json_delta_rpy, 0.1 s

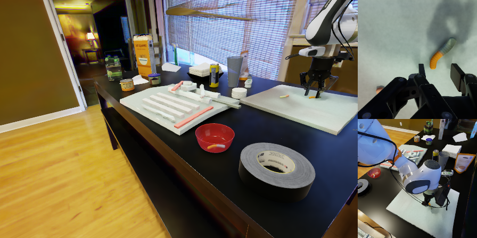R 405 -439 39, 0 1 -100, -100 9 0, 40. Camera 180 503 337, 71 -53 -46, -62 -78 -6

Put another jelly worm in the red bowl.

{"arm": {"position": {"x": -0.3, "y": 0.4, "z": -2.2}, "grip": 0.46}}
